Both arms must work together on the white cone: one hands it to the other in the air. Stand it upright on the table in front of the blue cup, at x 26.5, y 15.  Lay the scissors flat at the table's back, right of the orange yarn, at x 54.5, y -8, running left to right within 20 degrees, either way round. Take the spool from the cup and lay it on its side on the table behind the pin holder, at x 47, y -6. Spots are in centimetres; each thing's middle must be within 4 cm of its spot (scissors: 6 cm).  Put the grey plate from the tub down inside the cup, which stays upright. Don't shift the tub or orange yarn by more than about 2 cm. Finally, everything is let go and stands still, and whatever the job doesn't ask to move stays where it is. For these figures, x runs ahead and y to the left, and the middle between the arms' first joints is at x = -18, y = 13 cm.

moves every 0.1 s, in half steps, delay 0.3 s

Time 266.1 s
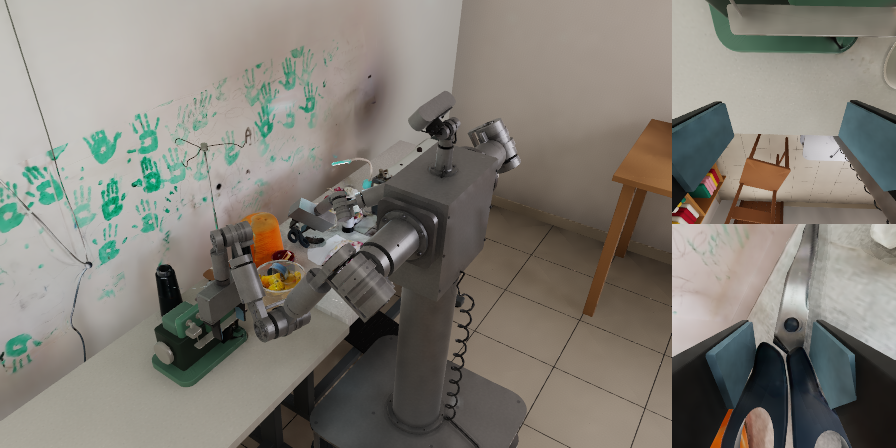C534 R463819711446573542583555510040e564753672 L426788547501600497558502582083e457762521

R497504500
R500506500
R498506501
R500506503
hold
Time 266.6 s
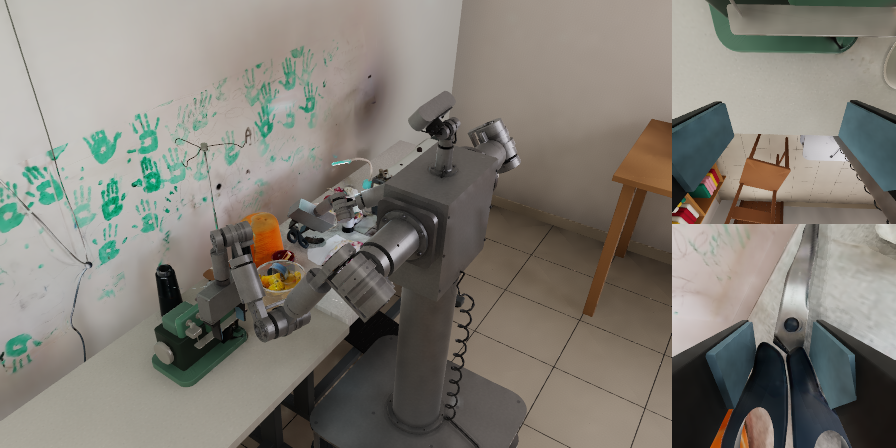C534 R462820711445572542582556510040e563753671 L426788547501600497558502582083e457762521

R500502500
R500506500
R500500500
R500500500
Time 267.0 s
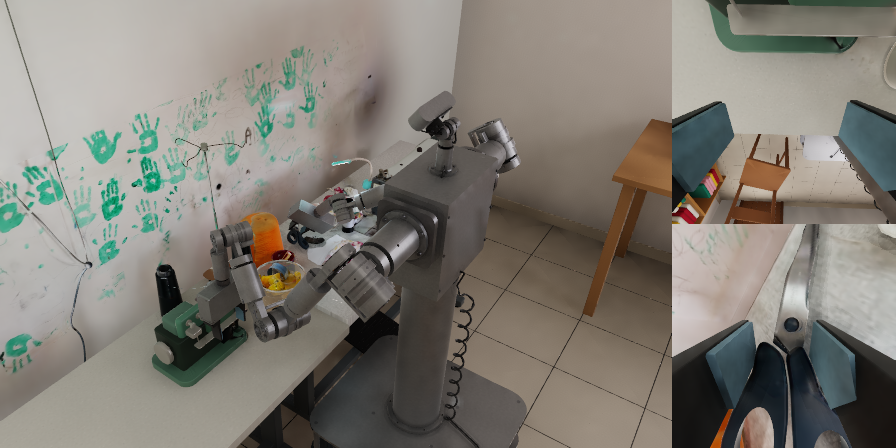C534 R462821711446572542582556510040e562753670 L426788547501600497558502582083e457762521

hold
hold
R500498500500500500514
R500494500500500500514
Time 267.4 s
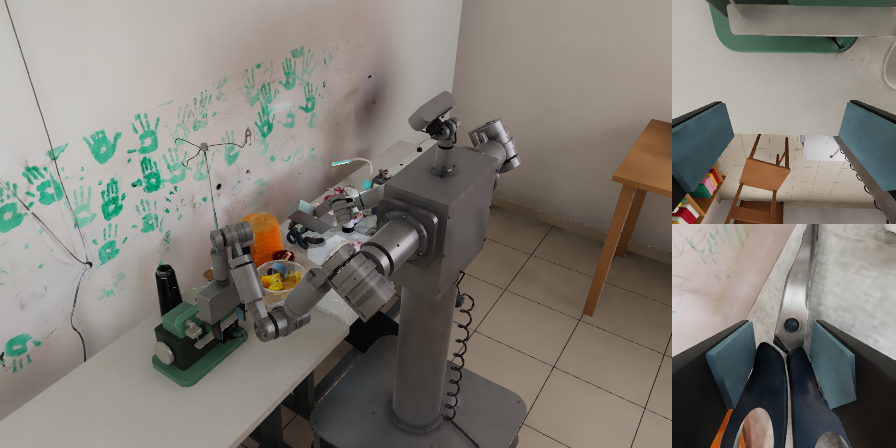C534 R462821711445572542582556510040e562752670 L426788547501600497558502582083e457762521

R500496500500500500510
hold
R512480486508488494500
R523460471518476487500
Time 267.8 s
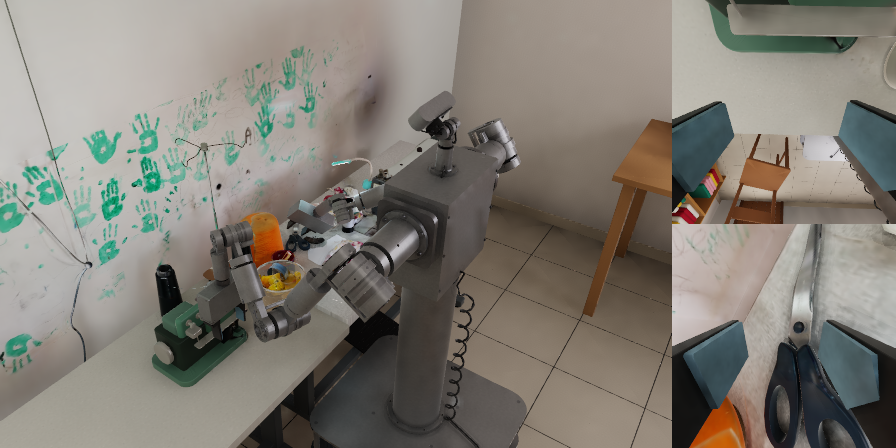C534 R462820711445572542582556510054e563753671 L426788547501600497558502582083e457762521

R526454458518474487466
R535460460519474486466
R517478473510484493481e517502527
R504496495502498499495e502494516
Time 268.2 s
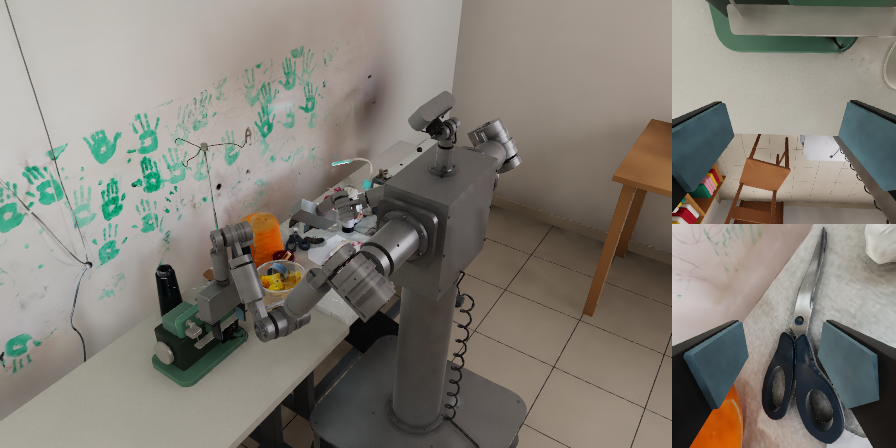C534 R465815706446573542584549524046e567756676 L426788547501600497558502582083e457762521

hold
hold
hold
hold
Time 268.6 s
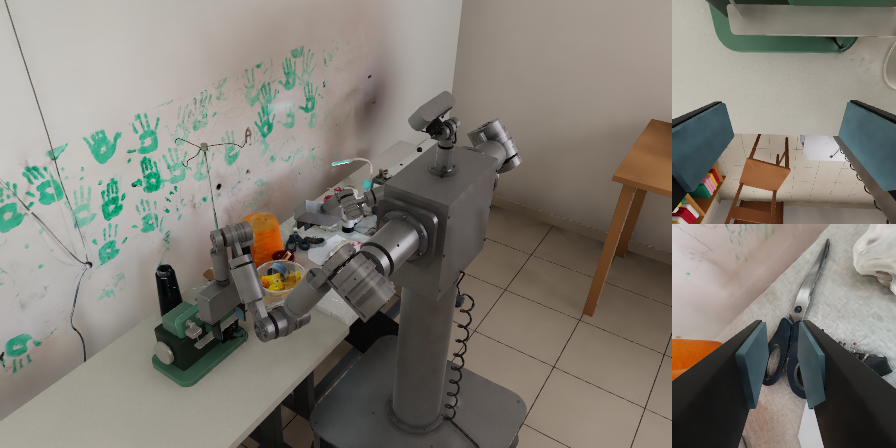C534 R468811702445573542583543535022e571757680 L426788547501600497558502582083e457762521

R502502499502496499500e502502503
R502506493508484494500e507502510
R506510488518468487500e515504517
R510518480525456484500e519506523
R517526473527450483500e525506527
R525532469527448480500e525506527
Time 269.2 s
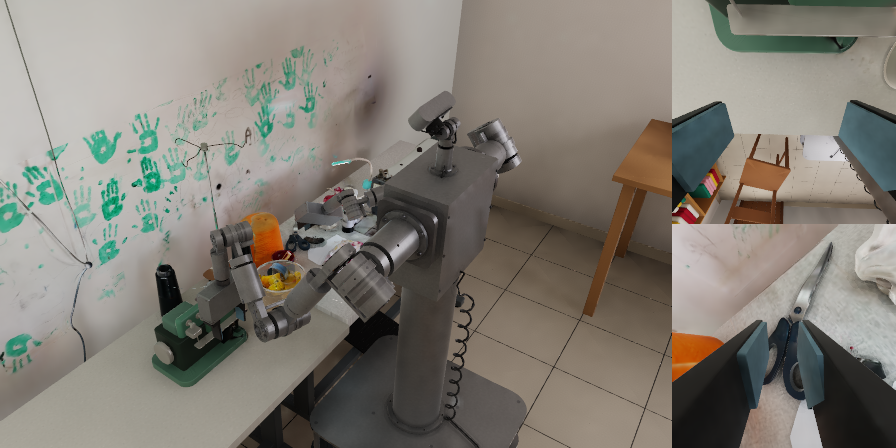C534 R469811701444572541581538544021e572758682 L426788547501600497558502582083e457762521

R529534469526450478500e523504525
R530534473523454481500e521502522
R526530478518464487500e519502519
R518520487511478492500e512502509
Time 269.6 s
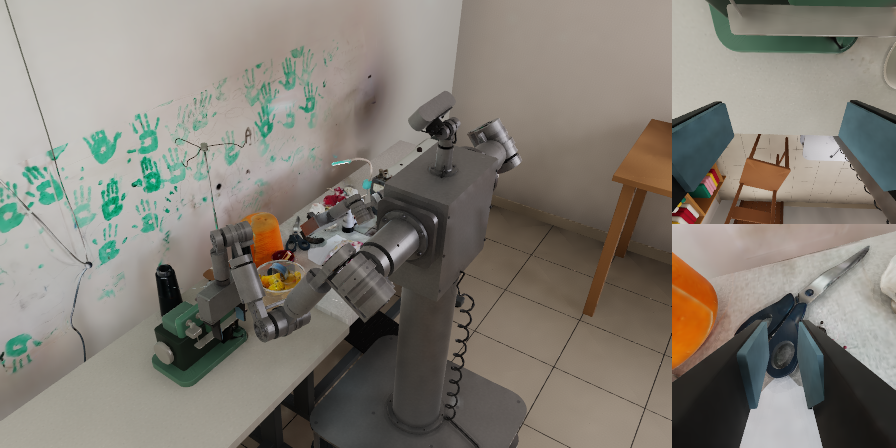C534 R473818694440574532557511581021e577759687 L426788547501600497558502582083e457762521

R508508494505492496500e504502502
hold
hold
hold
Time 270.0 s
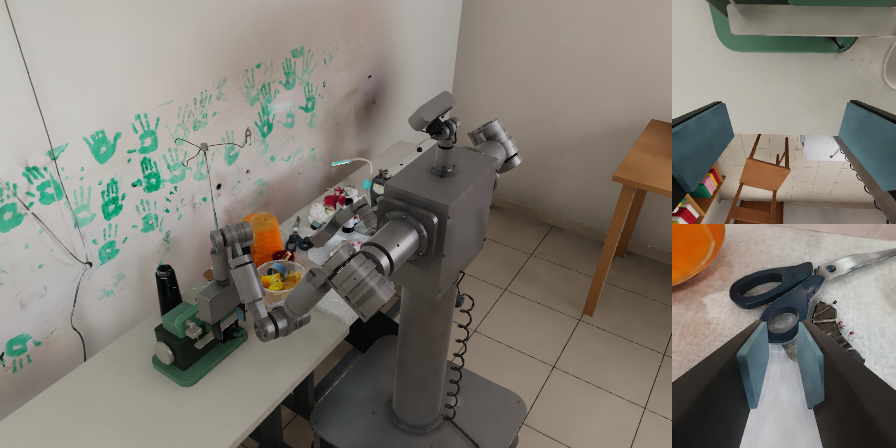C534 R477822691440575528542500591021e580759690 L426788547501600497558502582083e457762521

hold
R494508502
R488518504
R482512509
R477502512
R475498513
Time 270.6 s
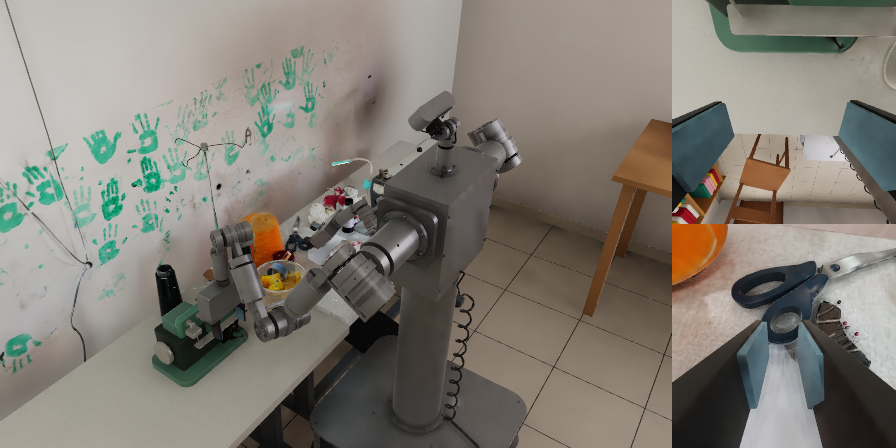C534 R476824691440575528542500591021e579759689 L426788547501600497558502582083e457762521

R475498513
R484498509
R484498509502500503500
R478500511503500508500
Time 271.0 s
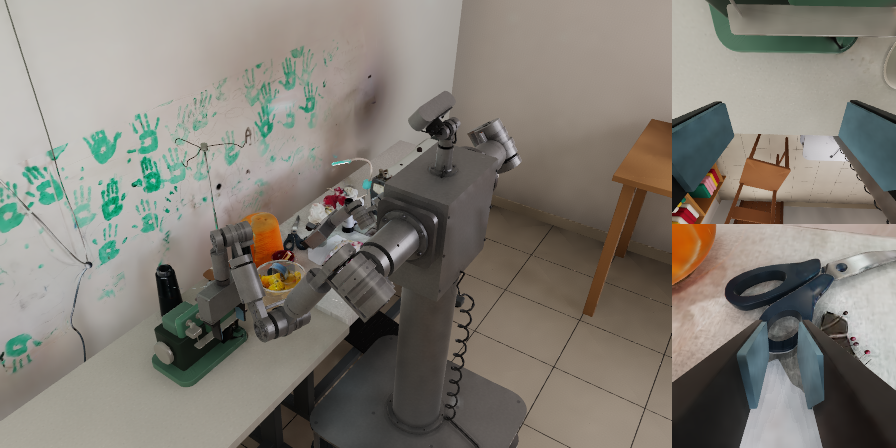C534 R471825693440575528542500591021e576758687 L426788547501600497558502582083e457762521

R477500512503500508500
R477500512502500506500
R475498513503500508500
R475498513505500511500
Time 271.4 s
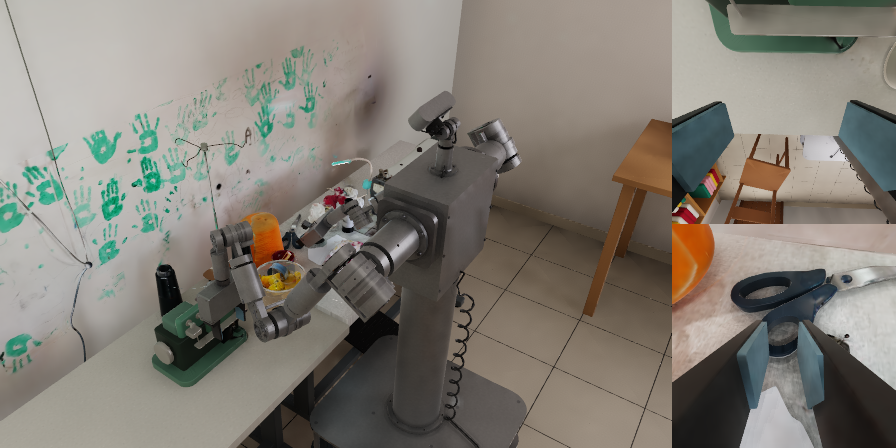C534 R466824696437572529542500591021e573757685 L426788547501600497558502582083e457762521

R478500514505500511500
R479500513504500509500
R478500514504500509500
R477500512504500509500
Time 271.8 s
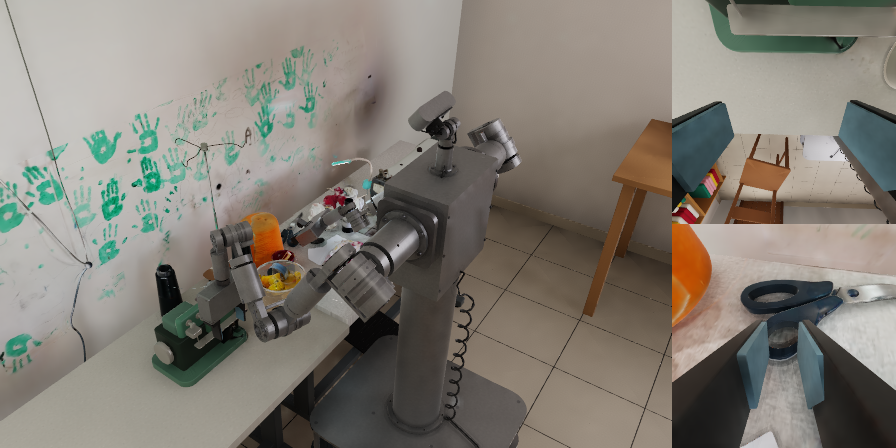C534 R461824699432566531542500591021e571757681 L426788547501600497558502582083e457762521

R477500512504500509500
R479500513505500511500
R506486501504500505500
R528472487
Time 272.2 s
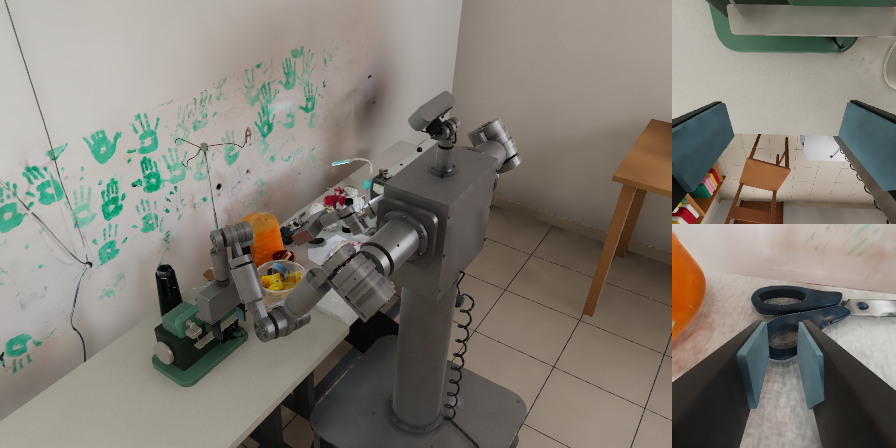C534 R455823702427559533542501591021e570757677 L426788547501600497558502582083e457762521

R524460458500488493531
R517452438503478483531
R512446432502474479516e492456553
R508440427503472480500e481448541
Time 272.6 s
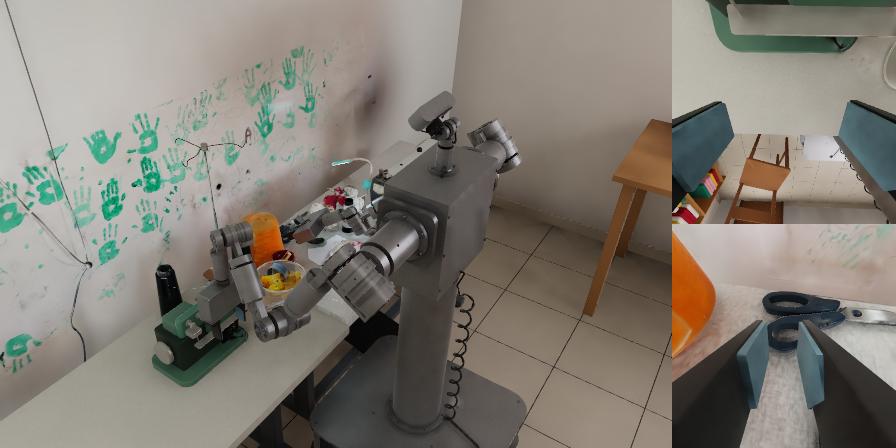C534 R458820700426558533540499592028e572758680 L426788547501600497558502582083e457762521

R505438429503474480500
R507442425503474480500
R504440428503472480500
R504440425503472480500
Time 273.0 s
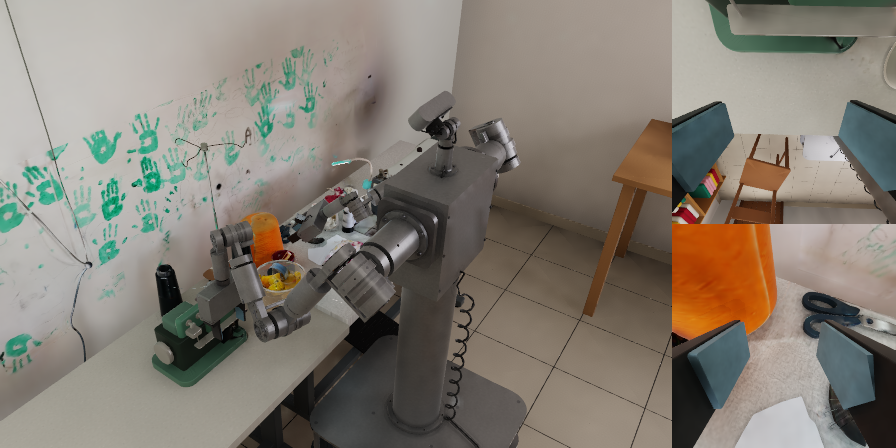C534 R462808683432571519519492598051e570748690 L426788547501600497558502582083e457762521

R505438429503474480500e464466474
R504440428503474480500e463474463
R502466452500486490500
R496488488
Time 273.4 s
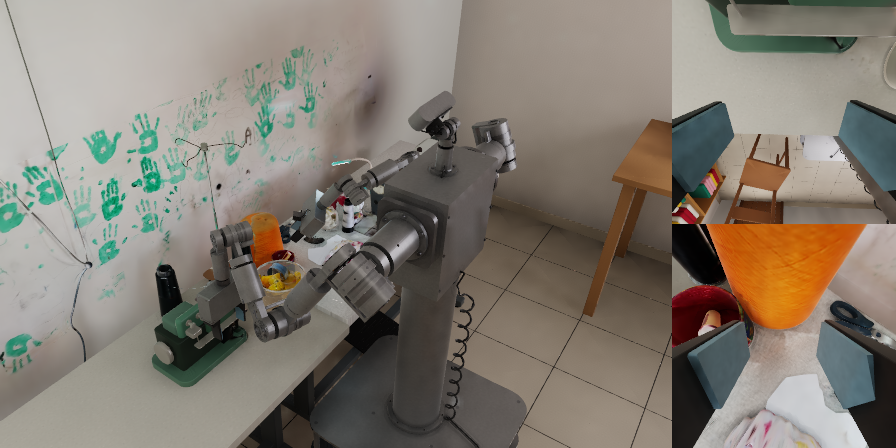C534 R463797669441580509499488599051e563738691 L426788547501600497558502582083e457762521

R500500500
hold
hold
R495514484500494497500e492492489
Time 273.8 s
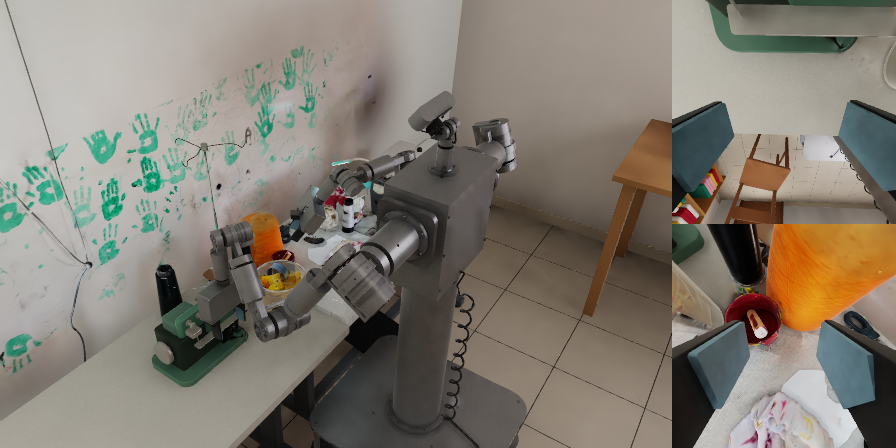C534 R463790660445584504488488599051e558735686 L426788547501600497558502582083e457762521

R482544451502486493500e472480461
R472554441508482494500e460470442
R473534460509486498500e470476453
R488512487504494499500e487490479
hold
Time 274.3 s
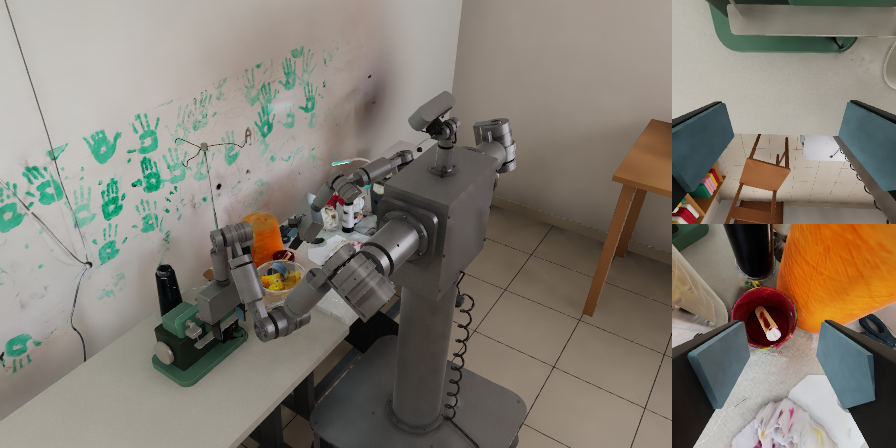C534 R461797654448585501482488597051e556733683 L426788547501600497558502582083e457762521

hold
hold
hold
R494506502500502500482
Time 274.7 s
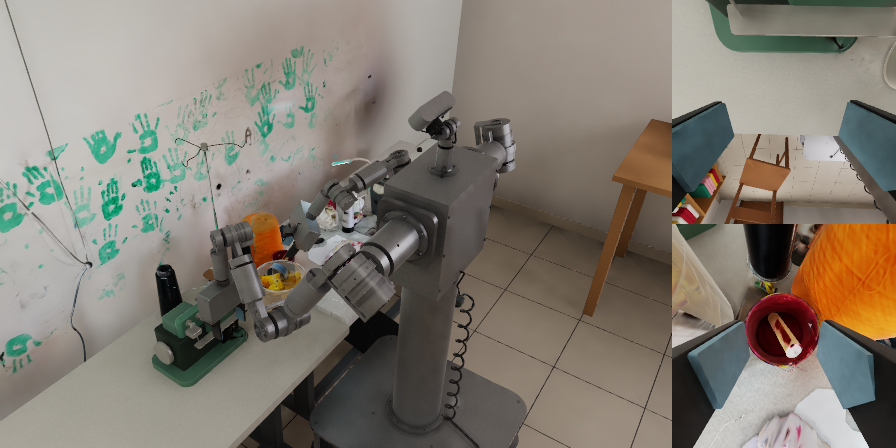C534 R459800650448586501477485596051e552730677 L426788547501600497558502582083e457762521

R489512505500502500482
R489514505500500500493
R490514503
R491512502
R493510500
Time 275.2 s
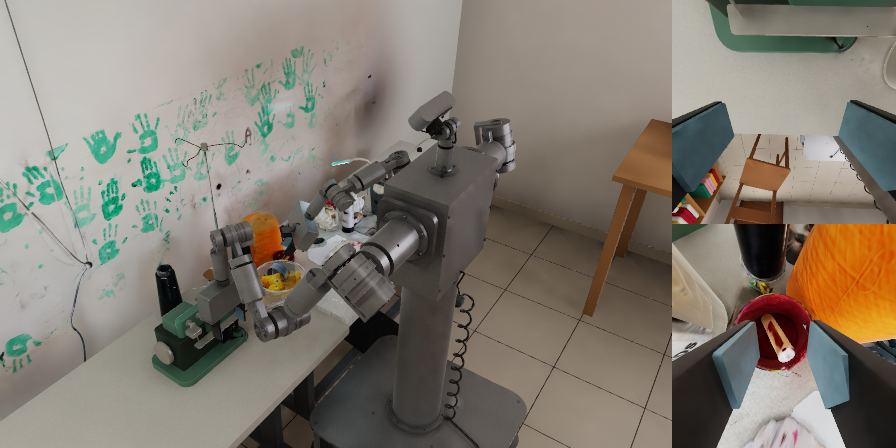C534 R457801652448586502478485596036e552731675 L426788547501600497558502582083e457762521

R496506501e501512492
R497506500e501512492
R496510498
R496508501
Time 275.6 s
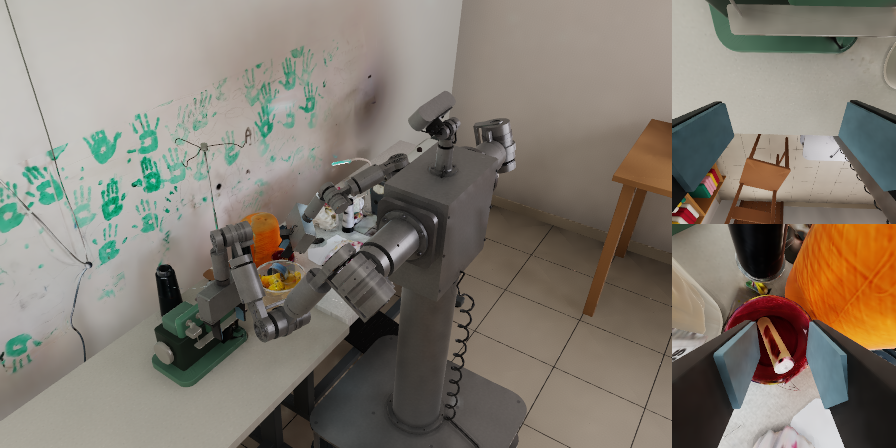C534 R455804652448586502477485596035e551732672 L426788547501600497558502582083e457762521

R497508500
R497508500
R497506500
R497506500
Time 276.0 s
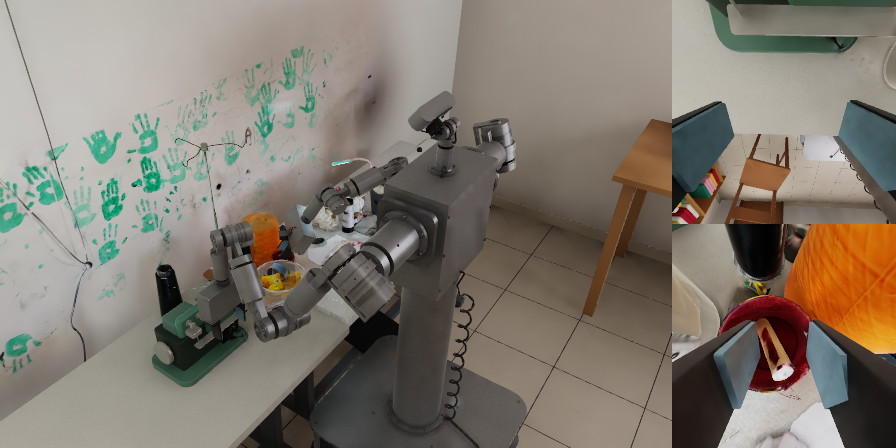C534 R454805652448586502478485596035e551733670 L426788547501600497558502582083e457762521

R497506500
R497504500
R497504500
R497504500
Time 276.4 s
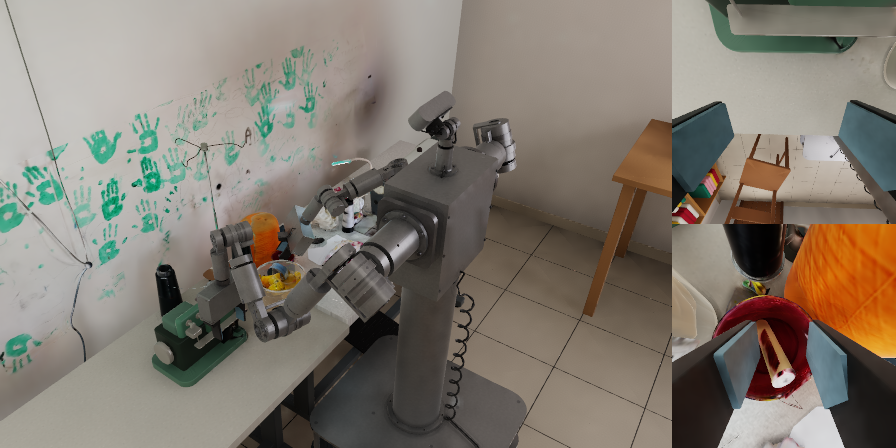C534 R453807652448586502478485596035e551734667 L426788547501600497558502582083e457762521

R499504498e497492500
R499506498e497492500
R497504502
R497504500
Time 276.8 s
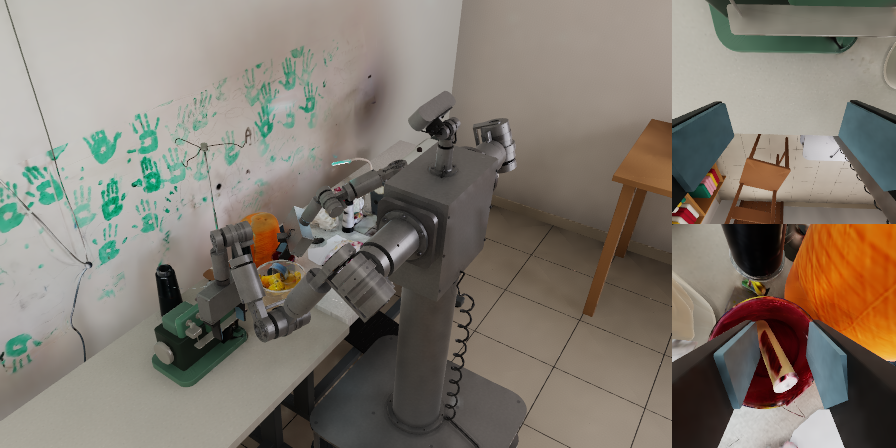C534 R453808652449586501478485596035e551734666 L426788547501600497558502582083e457762521

R498504501
R497504500
R497504500
hold
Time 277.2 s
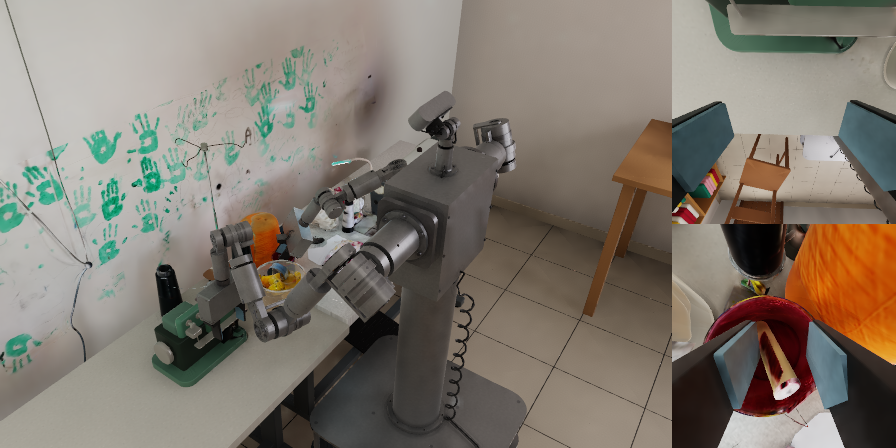C534 R452808652448586502478485596035e550733665 L426788547501600497558502582083e457762521

hold
hold
hold
R505504504498500501488
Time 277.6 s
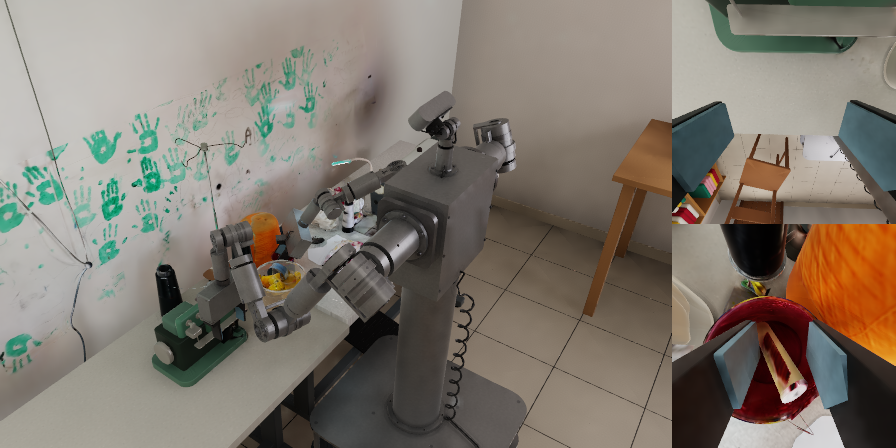C534 R452809652448585501478485596035e550733663 L426788547501600497558502582083e457762521

R508508504498500501488
R506506505500500500481
R503500500500500500484
R500500500500500500493
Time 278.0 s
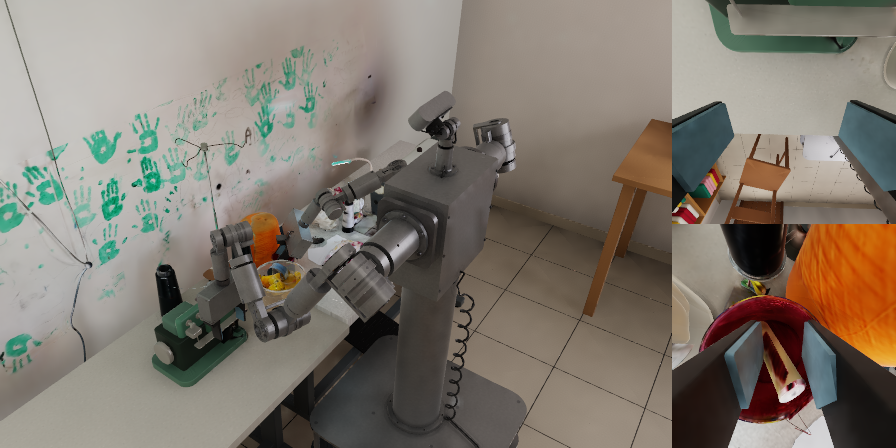C534 R452809653448585501478485596025e550733665 L426788547501600497558502582083e457762521

R500500500500500500495
R510482500500500500495
R519464499500500500495
R528440504500500500505
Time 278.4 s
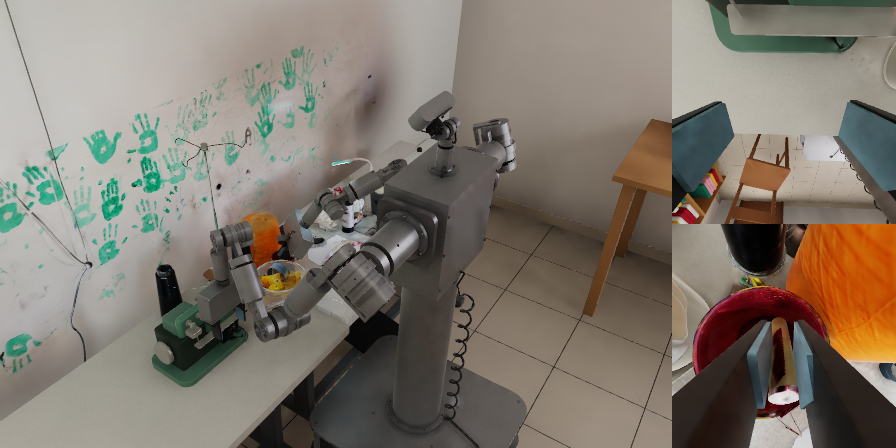C534 R453810652448585501478485596015e551733669 L426788547501600497558502582083e457762521

R537422503
R526438515496512505500
R515464524490522510500
R516472525490524510500e531544529
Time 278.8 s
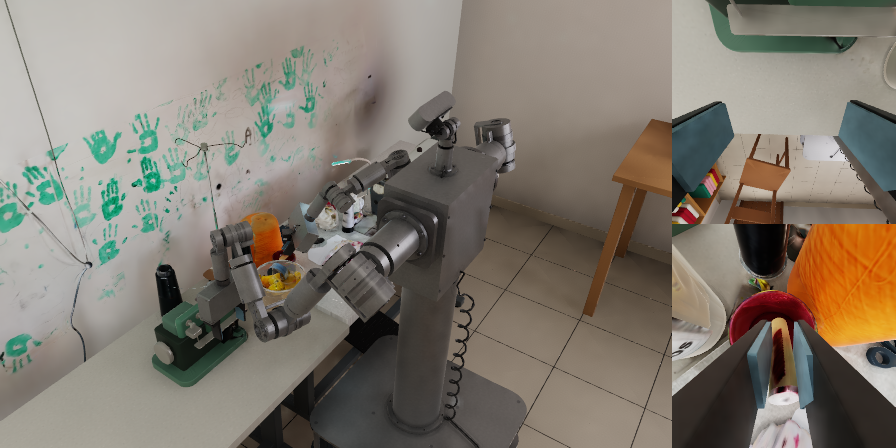C534 R459798652448586501478485596015e553731678 L426788547501600497558502582083e457762521

R517472530491526512500e533556518
R518476521487526512500
R517474523488524511500
R516474525490524510500
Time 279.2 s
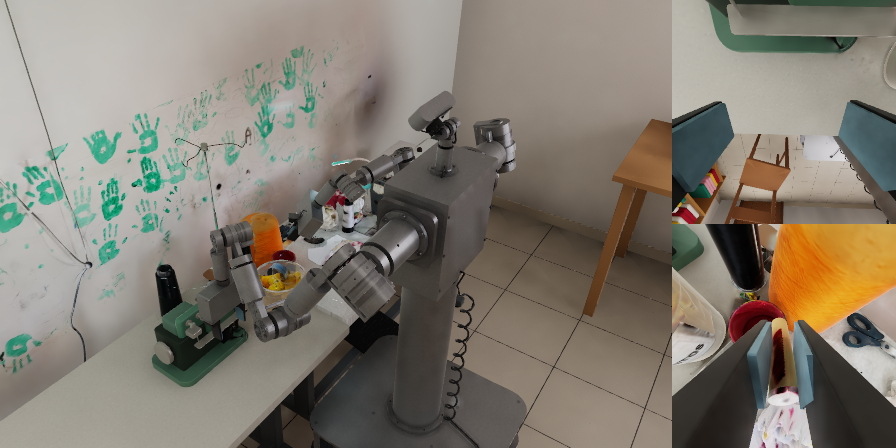C534 R463790658442581506497491600015e558733687 L426788547501600497558502582083e457762521

R515472527490524510500e524544499
R515472527490524510500e526550491
R518476521488524511500
R511488512495512506500
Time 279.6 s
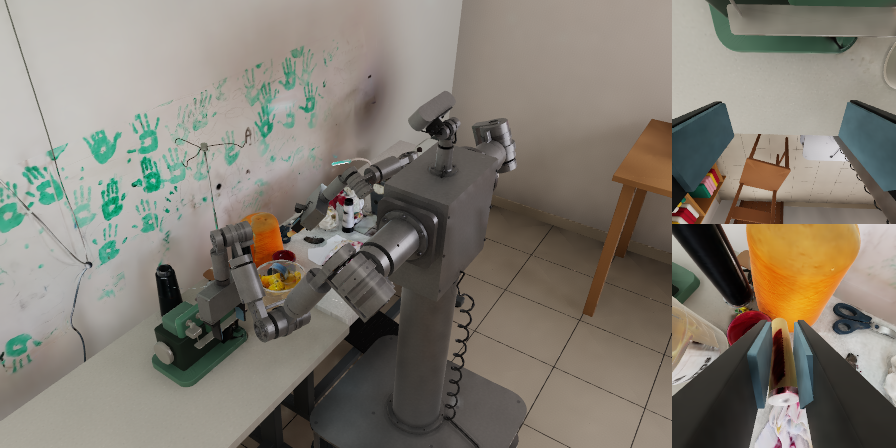C534 R466784665437576512517499598014e563740690 L426788547501600497558502582083e457762521

R504500505
hold
hold
hold
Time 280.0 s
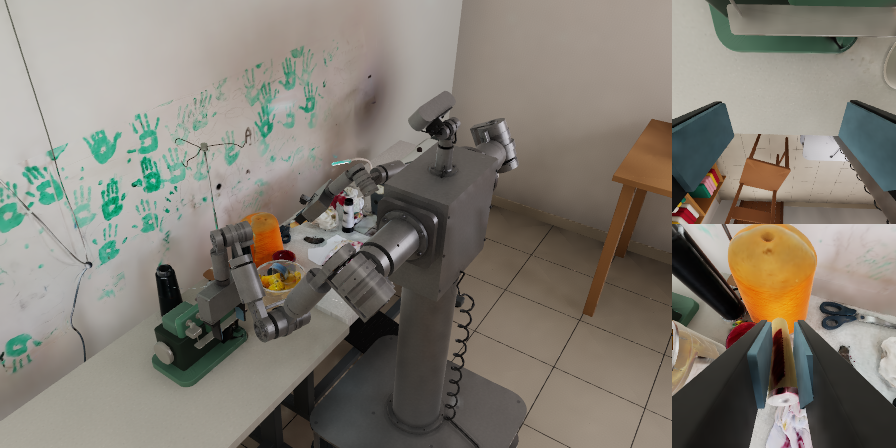C534 R468780667434574515527504596014e566745690 L426788547501600497558502582083e457762521

R498504507500504500500e500500500
R489520525501510504500e504506502
R482540550505516511500e512512506
R482558570509520513500e519516509
R485570578511520515500e520518507
R491580579512514516500e524522509
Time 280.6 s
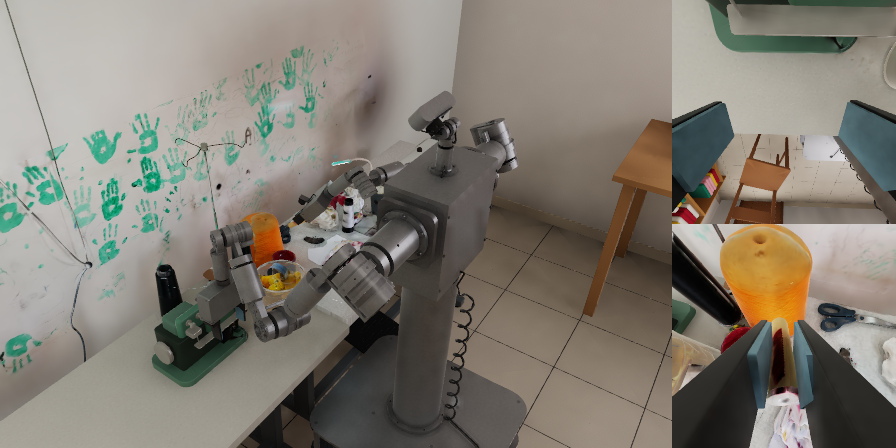C534 R466784673432570520533505594014e568746690 L426788547501600497558502582083e457762521

R502588573514508512500e527524510
R512592561514502509500e525522507
R519588546512496506500e525520507
R524582537507494500500e524518505
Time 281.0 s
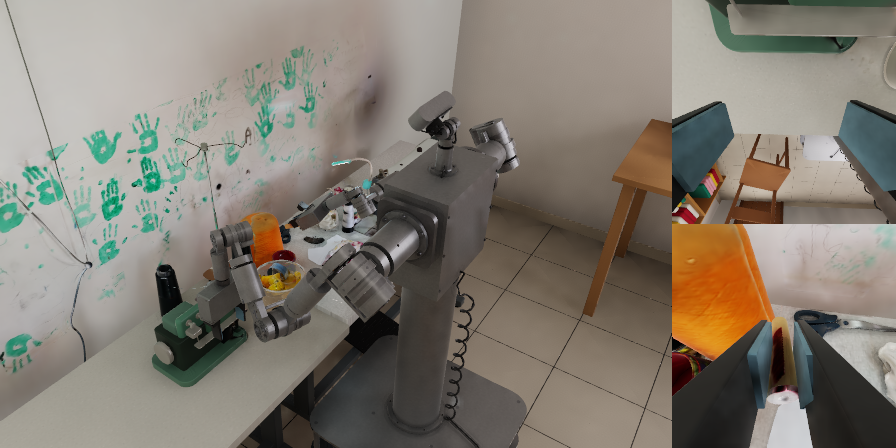C534 R463801689427560534543501590014e572750692 L426788547501600497558502582083e457762521

R523566525506494498500e518514504
R518542514503496498500e512508503
R506514505e504502502
hold
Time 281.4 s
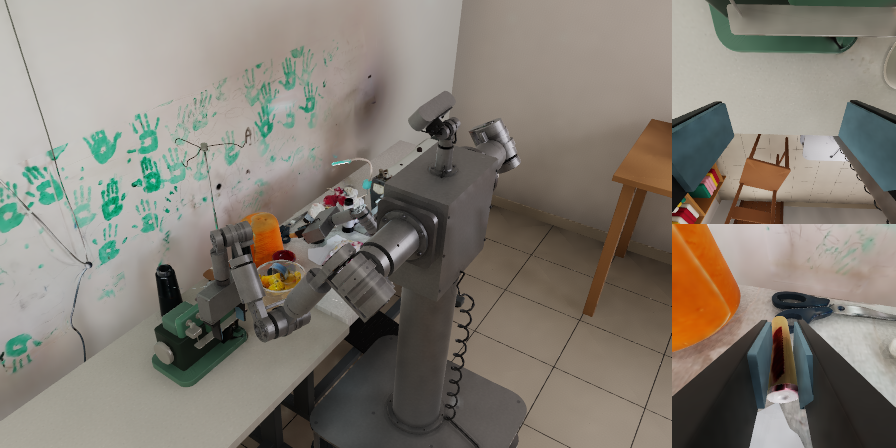C534 R466816696424555535540497592014e576754693 L426788547501600497558502582083e457762521

hold
hold
hold
R495504504
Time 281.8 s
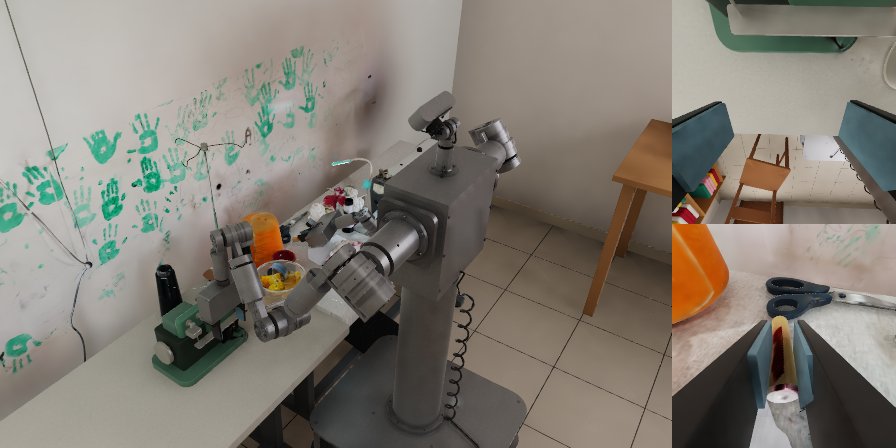C534 R468820697425556534539496592014e577755693 L426788547501600497558502582083e457762521

R491506504
R489506505
R489504505
R491504504501500502500
R496502501
R494500502
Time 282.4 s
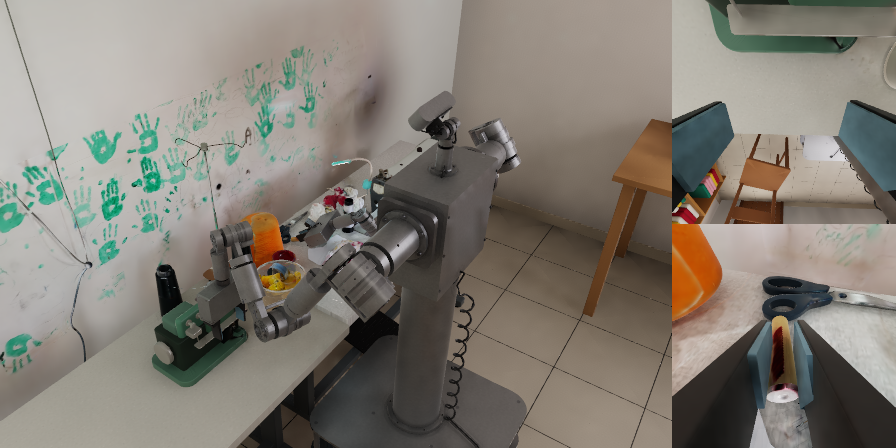C534 R466821699425556535539496592014e576755692 L426788547501600497558502582083e457762521

R492500503
R492498503
R494500502
R494500502
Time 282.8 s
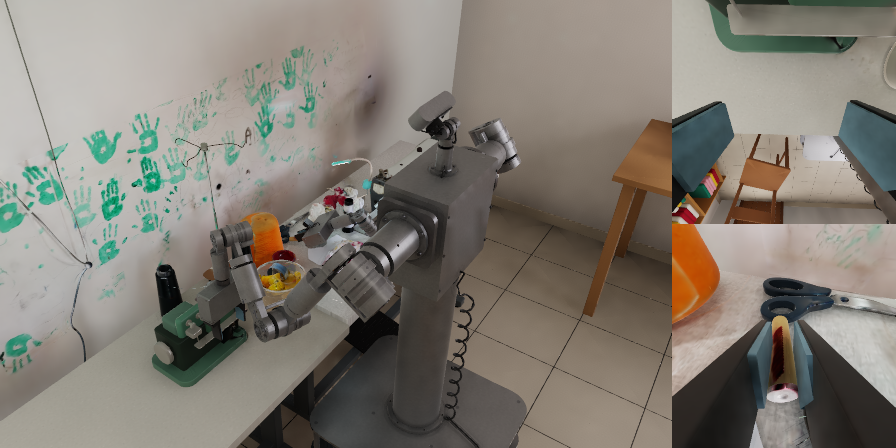C534 R465821700424555535539495592014e575755690 L426788547501600497558502582083e457762521

R494500502
R495500504
R495500504
R494498502
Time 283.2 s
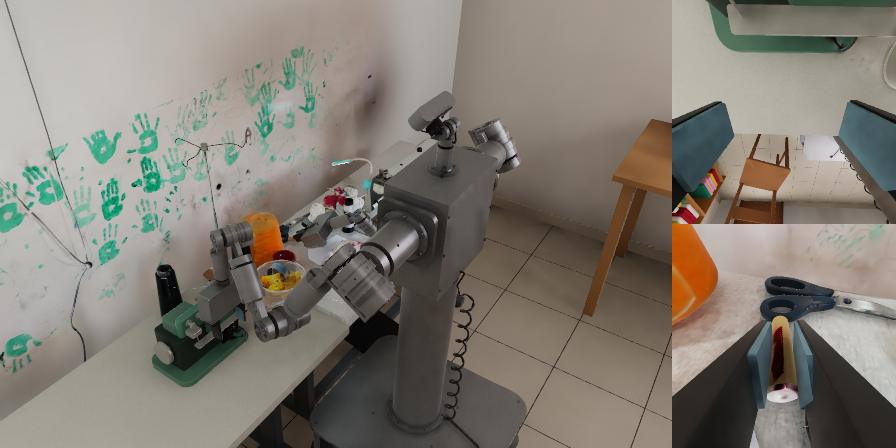C534 R464822700424555535539495592014e575755689 L426788547501600497558502582083e457762521

R496498501
R496500501
R496500501
R496500501
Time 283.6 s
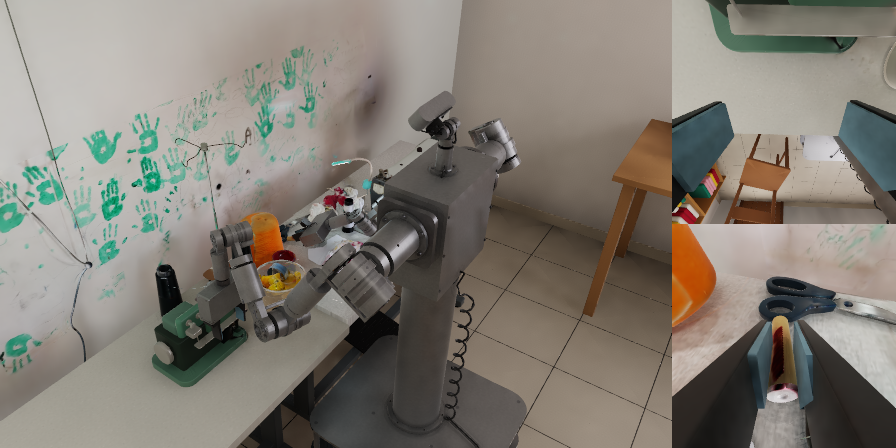C534 R463821701424555535539496592014e574755688 L426788547501600497558502582083e457762521

R494500502
R494500502
R496498501
hold
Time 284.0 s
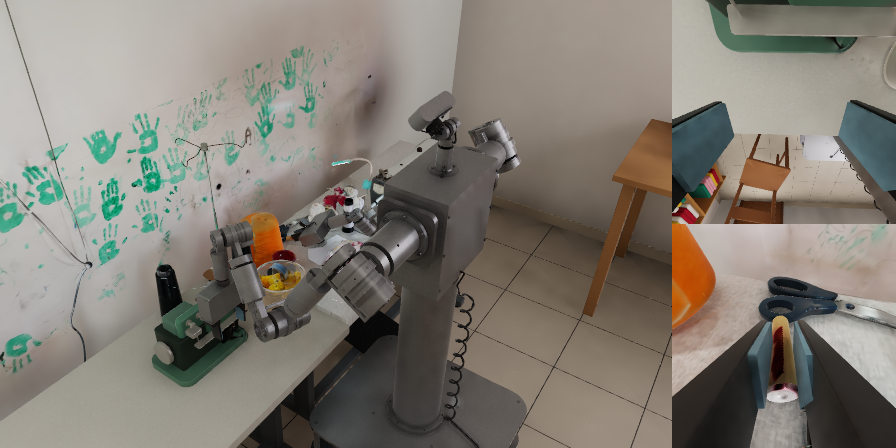C534 R462822701424555535539495592014e573755688 L426788547501600497558502582083e457762521

hold
hold
hold
R500500503501504502500e498504491
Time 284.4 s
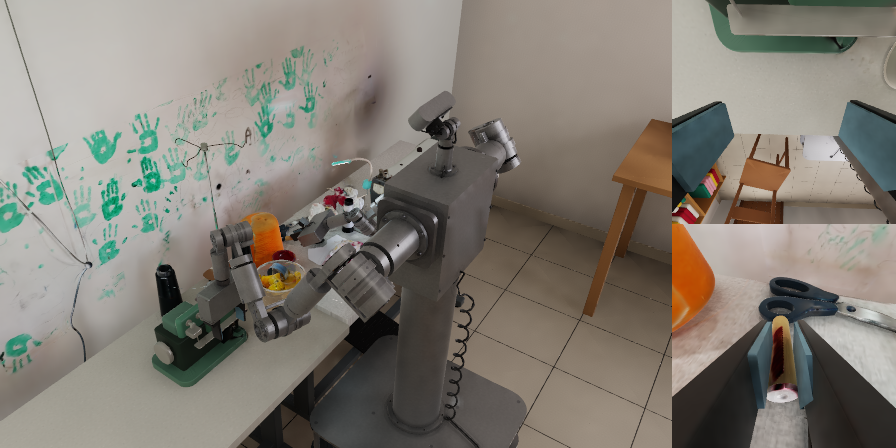C534 R461821701424555535539496592014e572755686 L426788547501600497558502582083e457762521

R500502510508514507500e495518466
R505502514511526512500e494530438
R514502509512530513500e495534422
R520502500509526513500e497528428
R516502495506518508500e499518451
